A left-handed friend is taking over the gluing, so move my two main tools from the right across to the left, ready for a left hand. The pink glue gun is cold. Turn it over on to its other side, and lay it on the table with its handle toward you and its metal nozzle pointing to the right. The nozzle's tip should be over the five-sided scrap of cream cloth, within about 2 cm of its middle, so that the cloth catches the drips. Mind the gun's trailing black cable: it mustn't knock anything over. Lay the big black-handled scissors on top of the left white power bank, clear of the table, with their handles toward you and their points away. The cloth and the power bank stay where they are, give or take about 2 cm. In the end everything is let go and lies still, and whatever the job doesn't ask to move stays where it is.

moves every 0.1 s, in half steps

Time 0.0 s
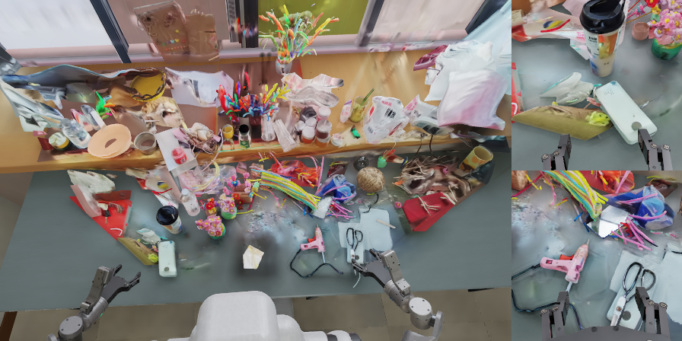C562 R600776309466556575591498542072e586741187 L386781299528559576594500466072e415752185

R500506502498504500500
R503512503496508499500
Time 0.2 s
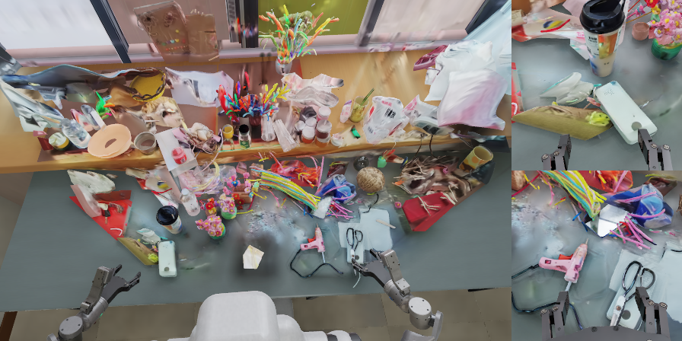C562 R600777309468557576592499540072e585741187 L386781299528559576594500466072e415752185

R504526507493516497500
R505538511489524496500
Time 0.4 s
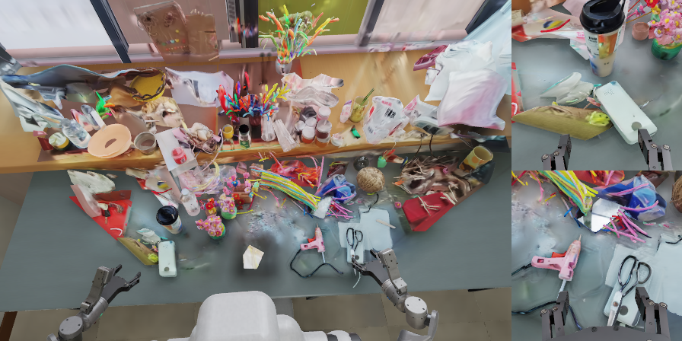C562 R601779310472559576594498535072e585741187 L386781299528559576594500466072e415752185

R504554516485534497500
R507564521483540496500
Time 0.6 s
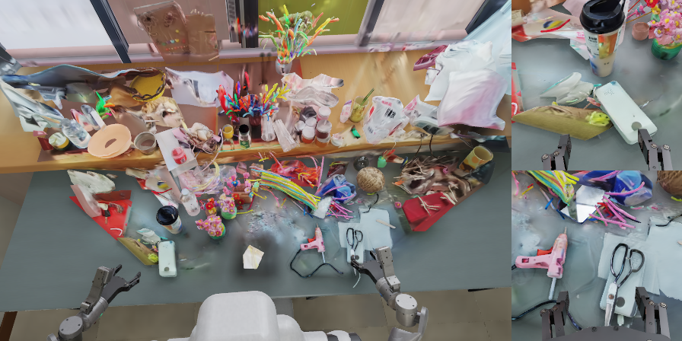C562 R603785311483564575597499523072e582744187 L386781299528559576594500466072e415752185

R504568524481542496500
R502566524481542496500
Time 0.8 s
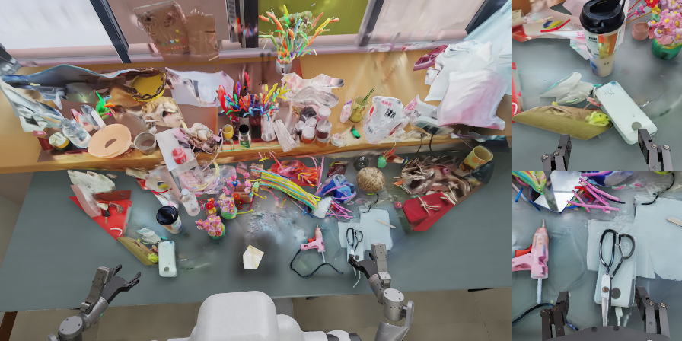C562 R605794313500572570600497503072e577750191 L386781299528559576594500466072e415752185

R500564527483542496500
R501562529483542496500
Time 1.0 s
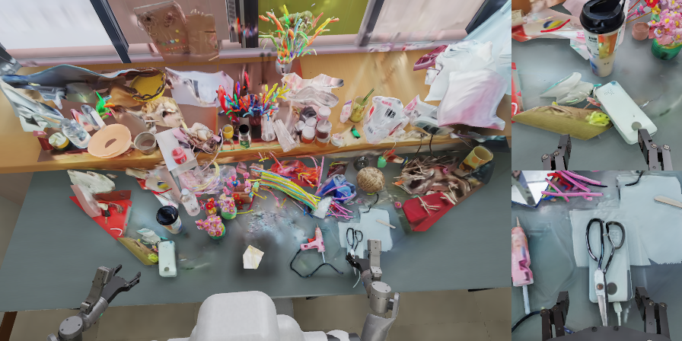C562 R607801314513577563599494487072e572757197 L386781299528559576594500466072e415752185

R498552527487536499500
R497542523490528500500
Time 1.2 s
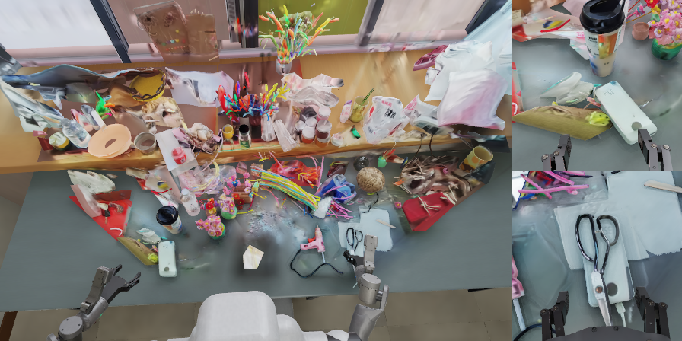C562 R607807316521579557597492475072e567763204 L386781299528559576594500466072e415752185

R499530515492518500500
R496516511496510501500
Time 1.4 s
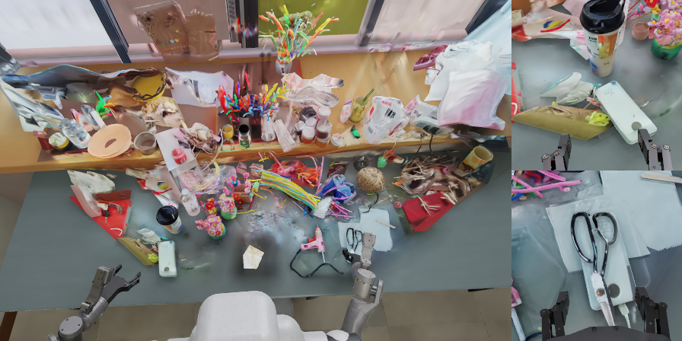C562 R607809318524581554595491470072e563766208 L386781299528559576594500466072e415752185

R499508504
R499504502e506498499
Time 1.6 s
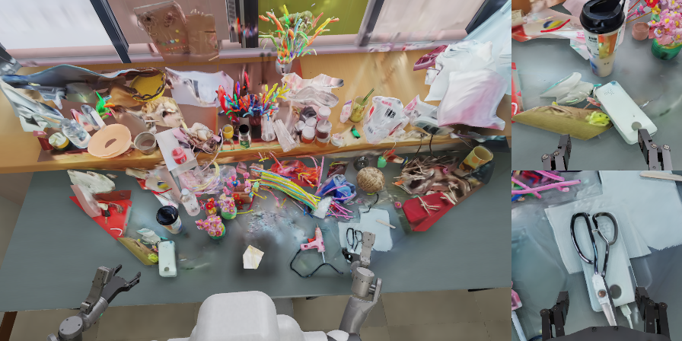C562 R606809318525581554595492469072e563766209 L386781299528559576594500466072e415752185

Re509496496
R501502498
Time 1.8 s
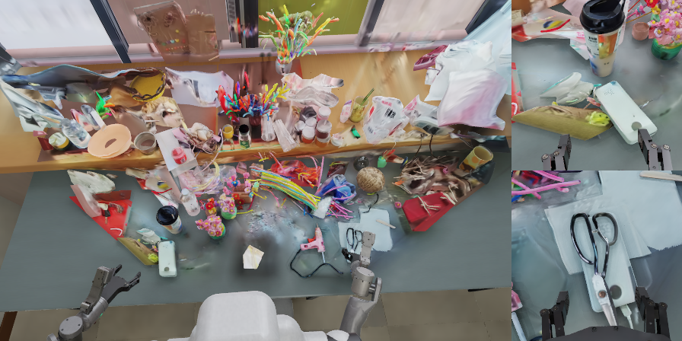C562 R607809319525581553595492469072e564766208 L386781299528559576594500466072e415752185

R501502498
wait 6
R500508502500500500495
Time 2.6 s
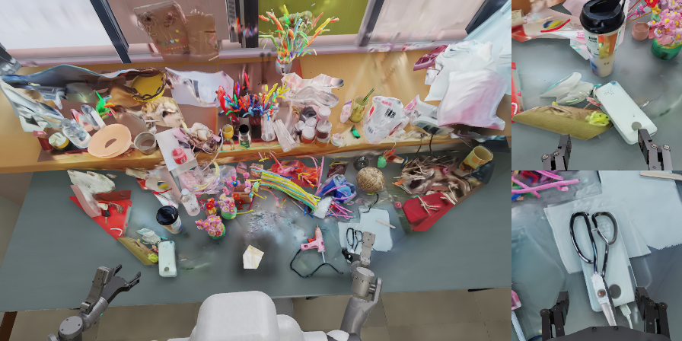C562 R607810318525581553595491469072e564766208 L386781299528559576594500466072e415752185

R503516505500500502495
R505534513501500504482
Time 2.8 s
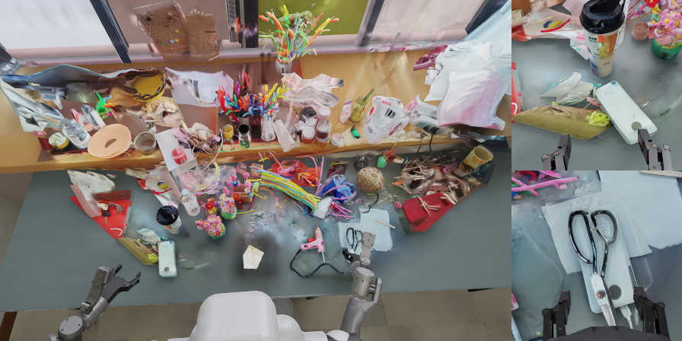C562 R607812319524581553595492469066e564766209 L386781299528559576594500466072e415752185

R507546521501500506484
R505550519501500506480
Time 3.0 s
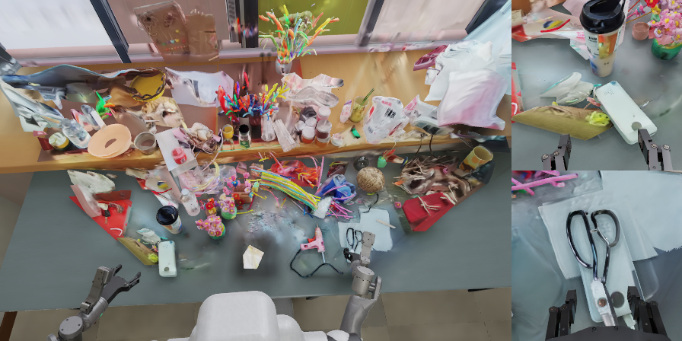C562 R608817321523581554595494468053e565767210 L386781299528559576594500466072e415752185

R505546519501500504488e520502514
R504536516499500502492e521500509
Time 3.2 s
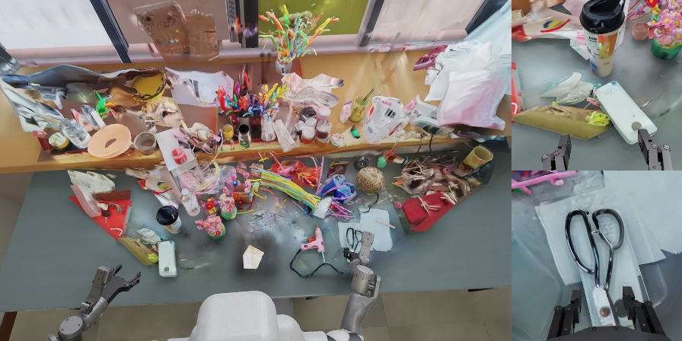C562 R608821322522581554595496468045e566767211 L386781299528559576594500466072e415752185

R505524511
R500512510
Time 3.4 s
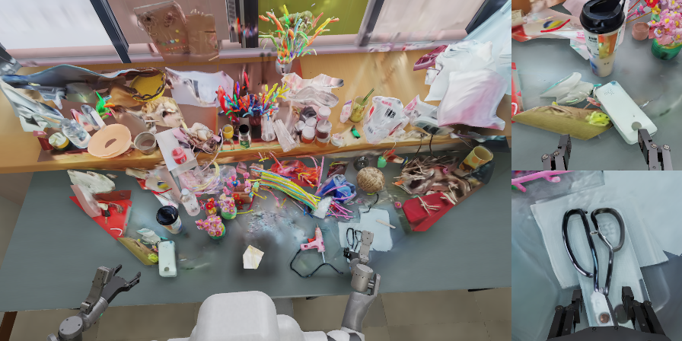C562 R609824323522582553595495468044e567767213 L386781299528559576594500466072e415752185

R499508506
R499506502500498502460
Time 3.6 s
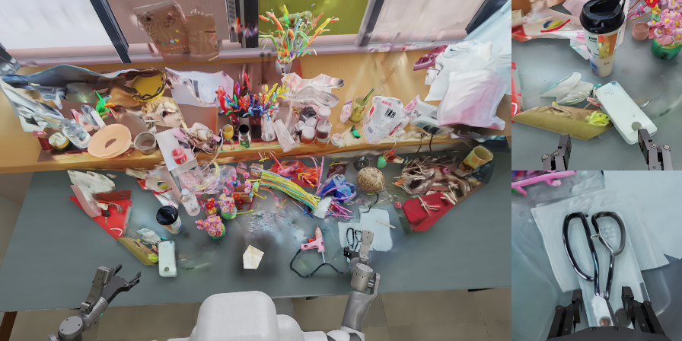C562 R610824324522581554595495468037e568767213 L386781299528559576594500466072e415752185

R498506499500500502460
R497504497500500500470
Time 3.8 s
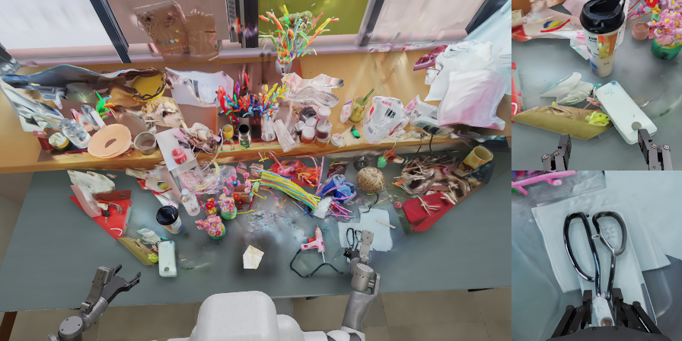C562 R609824324522581554595496469022e568767213 L386781299528559576594500466072e415752185

R497504497500500500479
R497504497498500500479
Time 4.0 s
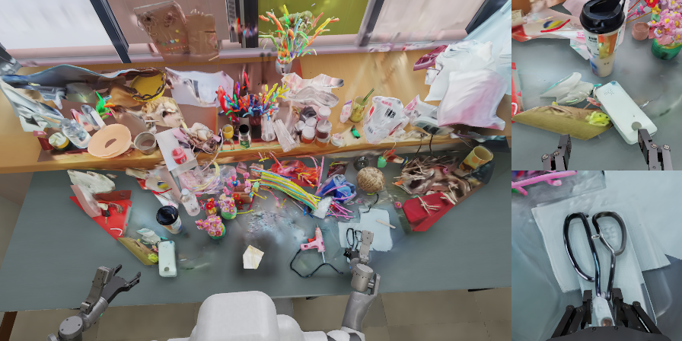C562 R609824324522581554595496469022e568767213 L386781299528559576594500466072e415752185

R498502499498500500479
R498502499
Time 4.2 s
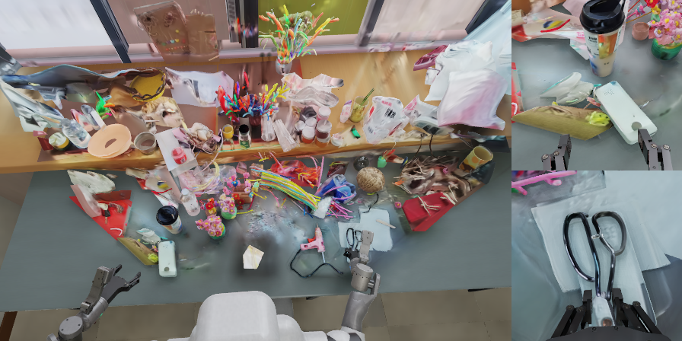C562 R609824324522581554595496469022e568767213 L386781299528559576594500466072e415752185

hold
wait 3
R500494498 L506500501
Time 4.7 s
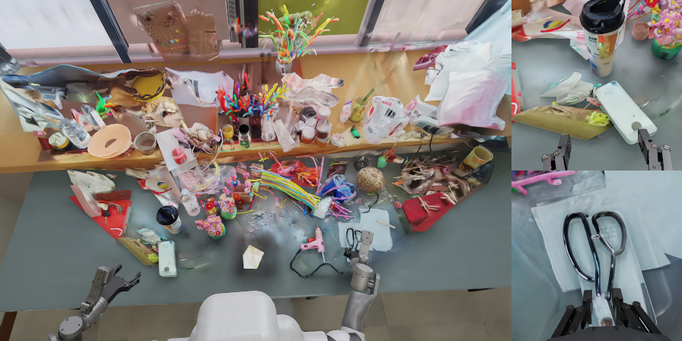C562 R609824324522581554595495469022e568767213 L386781299528559576594500466072e415752185

R500488498 L511500502500504500500
R498466500 L526500504498510500500e476472485
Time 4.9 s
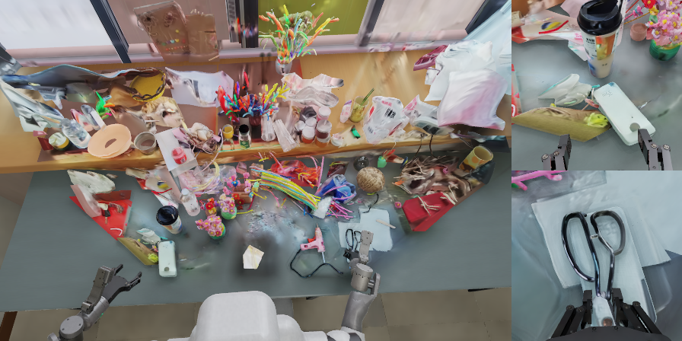C562 R609824323521583552595495469022e568767213 L387781299529559576593500464072e415752185

R495446505504496499490 L537500508499514502500e469464481
R474434510506484499490e531484482 L557504507497520503500
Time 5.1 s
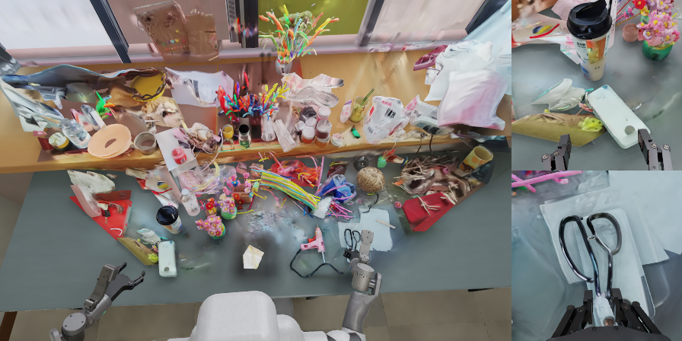C562 R607819323519583553596496471021e569766212 L392781300533559574591500459072e412748183

R456434506504476499490 L570502510498524500500
R425446503501462498490 L579498514499528502500
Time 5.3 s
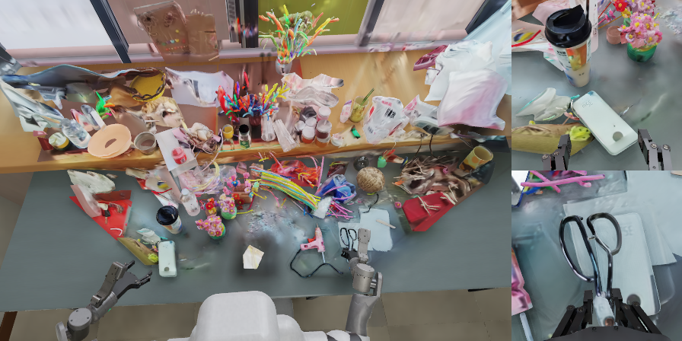C562 R603815322515583554597497477021e572764210 L397781301537560571589500454072e410748183

R404456504504452499490 L584498517499528502500e454470505
R389462502504446499490 L589498518499530502500e445466509
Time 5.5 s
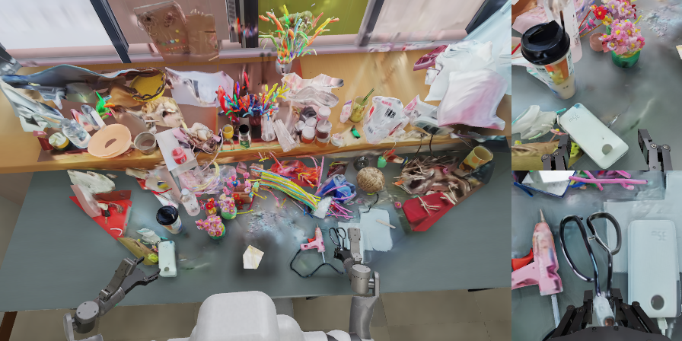C562 R593811322506583556600497494021e578761206 L405780303543560568584501446072e406745184

R389464500502446500490 L589504512495530503500
R385464501502446500490 L588500514497530503500
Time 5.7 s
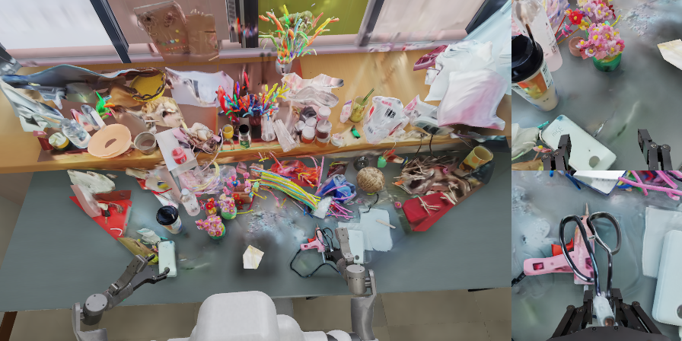C562 R578808321492583555598498518021e587755205 L416781305551562560576501435072e400743187

R387464502504446499490 L586496517499530502500
R383462501504444499490e583454538 L586496517499530502500
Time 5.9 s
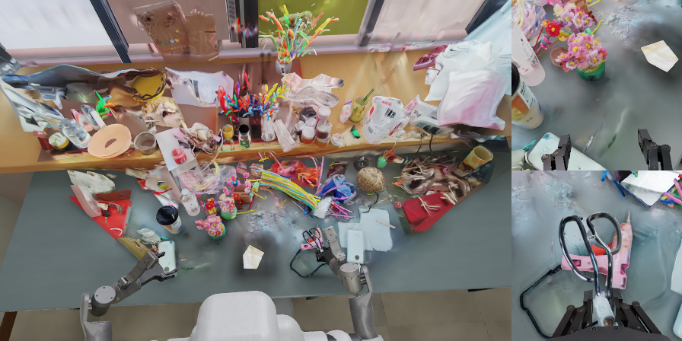C562 R566805321481583553593498536021e594751208 L425780306556563554569501427072e395743191

R385464501502444500490e581456557 L587496519499530502500e443488555
R383462501504444499490 L587496519499530502500e441486563
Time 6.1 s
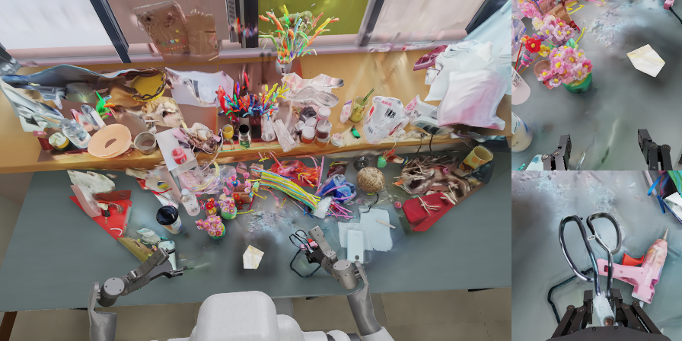C562 R555803320472583547585499553021e602747214 L433780308561564547561501421072e389742197

R382460503504444501490 L586498515499530502500
R382460503505444503490 L586498515499530502500
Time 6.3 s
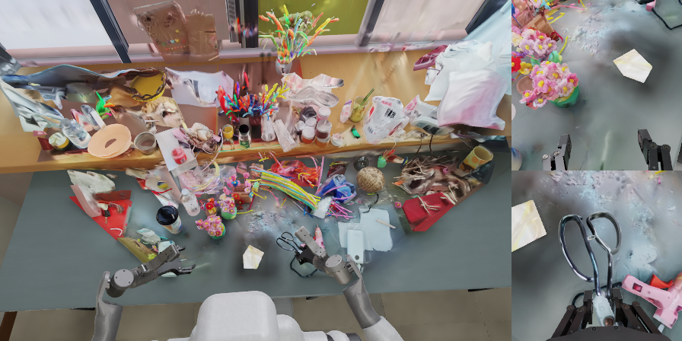C562 R546801319464583542576500565021e606745220 L440780309564564542554501416072e385741202

R384460505504444501490 L586496517499530502500
R386462504504446501490 L585496519499530502500
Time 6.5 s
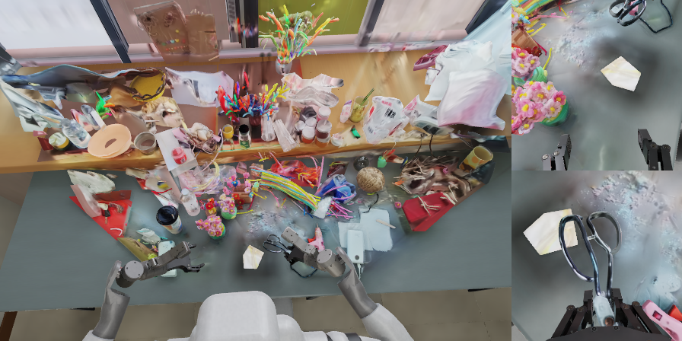C562 R531797318454583532558501582020e609744233 L451780311568565532543500410072e380740214

R387462508506446501490 L583496519499528502500
R386462506506446501490 L576496519500526502500
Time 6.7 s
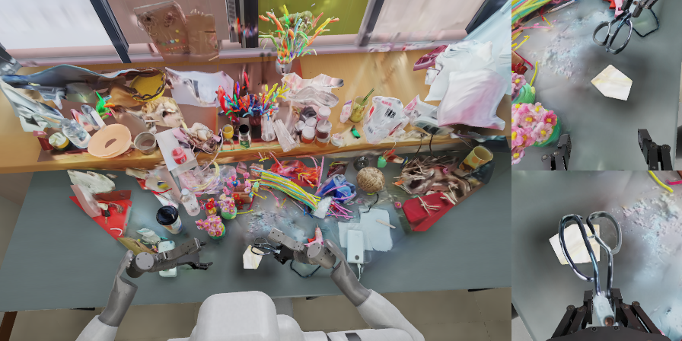C562 R519795317449583522541501591020e609744245 L459780313571566525534500406072e378741224

R384460507505446503490 L572494518500526502500
R397462508505452503490 L557496513500520502500
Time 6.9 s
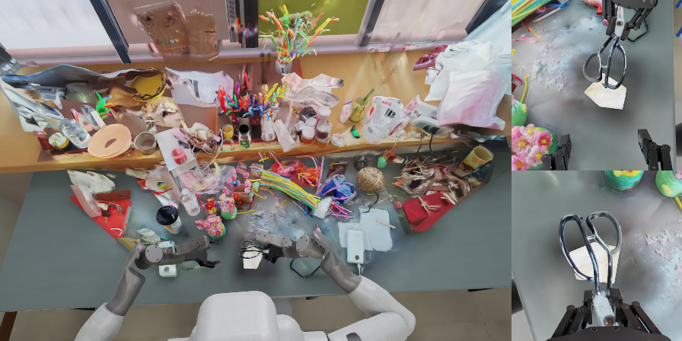C562 R508792316445583512524501597020e605745257 L466780314572567519525500403072e379743232

R412466511505458503490 L546494514500516502500
R440474508505472503490 L529498508500510500500
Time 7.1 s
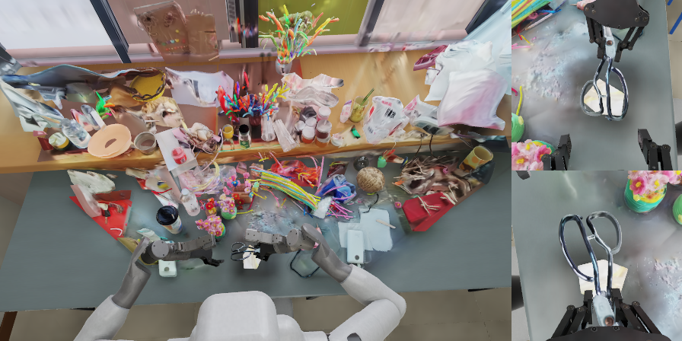C562 R502790316443582506513502599020e602745264 L469779314572567516521500402072e380745237

R463480509504484501490 L518498508500506500500
R483488506504492501490 L507500503
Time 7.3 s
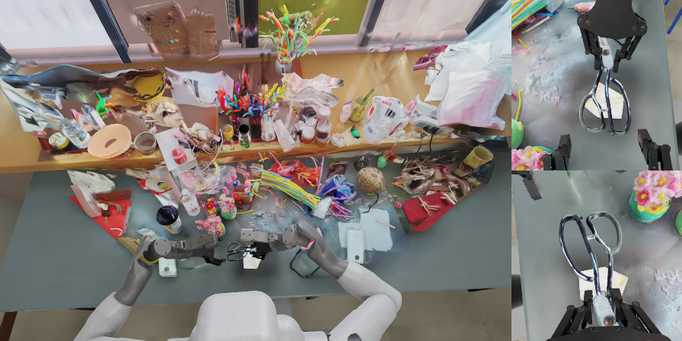C562 R498789316443582503507501600020e600745268 L471779315573567514519500402072e381746239

R491490504
R497494505
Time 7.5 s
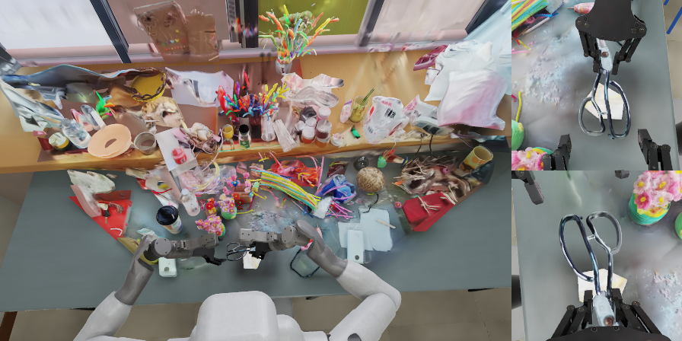C562 R497789317443582503506500600020e599745269 L471779315573567514519500402072e381746239

R499494502
R499494502
R499494502
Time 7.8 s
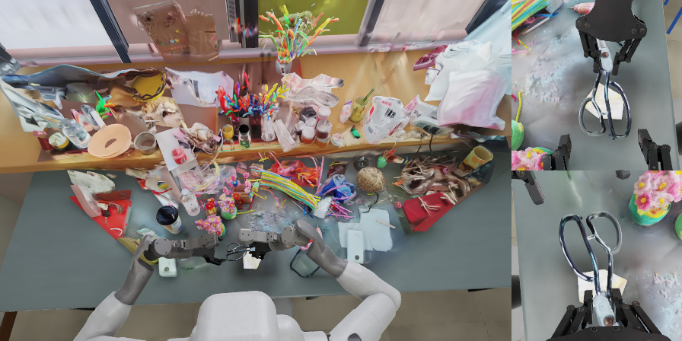C562 R497789317443582503506500600020e599745269 L471779315573567514519500402072e381746239

R499494502
R500496502
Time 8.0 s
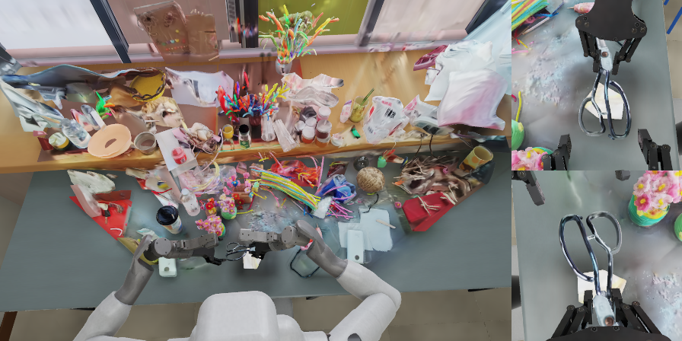C562 R497788317443582504506500600020e600744269 L471779315573567514519500402072e381746239

hold
hold
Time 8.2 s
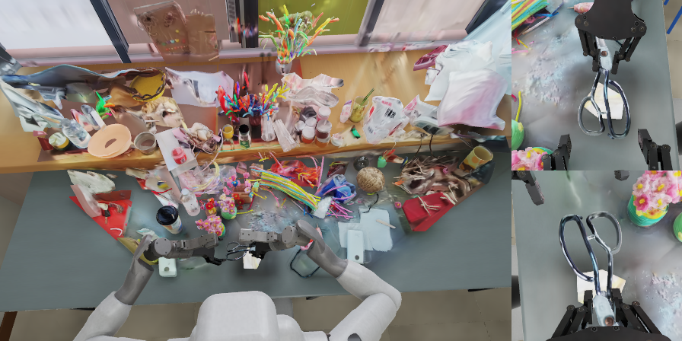C562 R497788317443582504506499600020e600744269 L471779315573567514519500402072e381746239

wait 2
L506506501502498500491
L511510502501494498491
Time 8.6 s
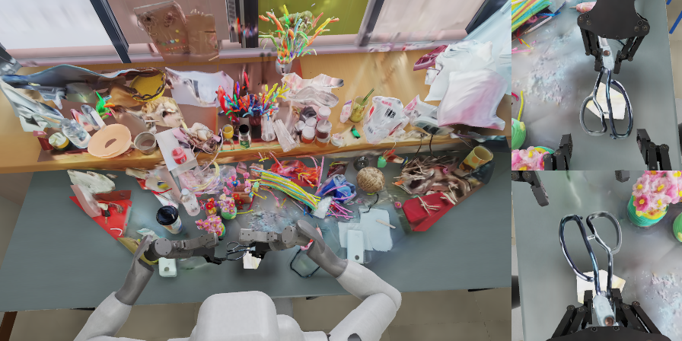C562 R497788317443582504506499600020e600744269 L472780316573567515520501402067e381746239

L526522496503490495469
L534530496504488493474
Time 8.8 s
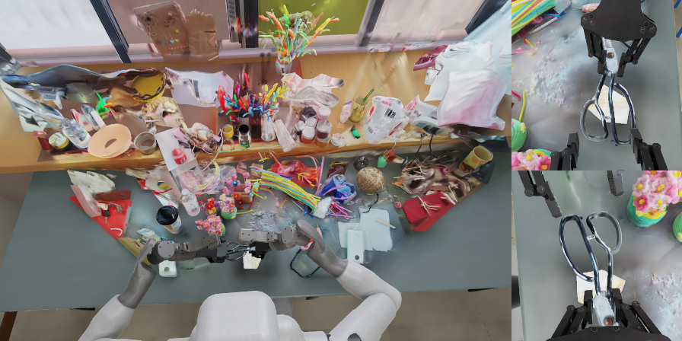C562 R497788317443582504506499600020e600744269 L474782316573565520525502403049e383748237

L535532494503490493472
L530532497501494496486
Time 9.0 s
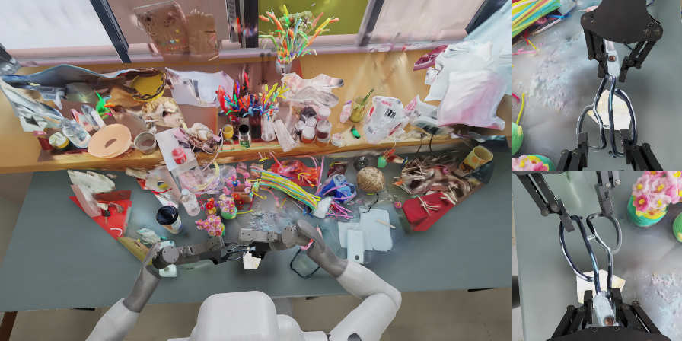C562 R497788317443582504506499600020e600744269 L477785316573564523528502404032e385751235

L524526498500498498492
L516524500
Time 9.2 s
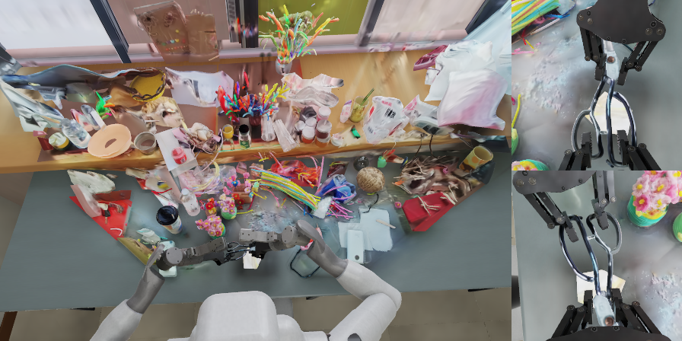C562 R497788317443582504506499600020e600744269 L479788316573564523528502404028e386753235

L511514502
L507508503
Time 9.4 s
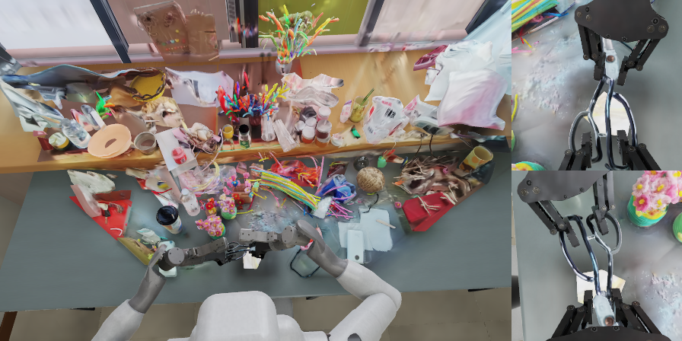C562 R497788317443582504506499600020e600744269 L480789316573564523528501404028e387753235

L505502503502500500473
L502500501502500500473
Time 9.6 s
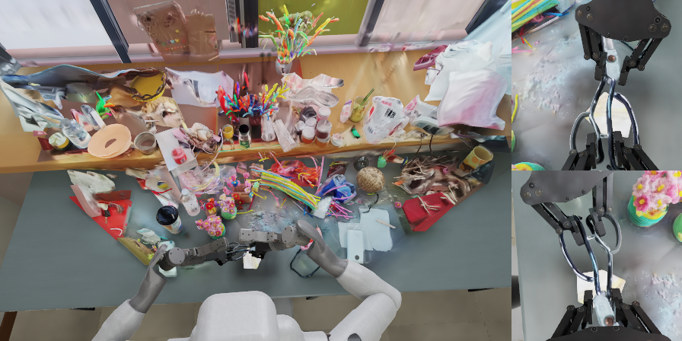C562 R497788317443582504505499600020e600744269 L480790316573564523529502404019e387754235

L502498501501500498482
L502498500501500498482
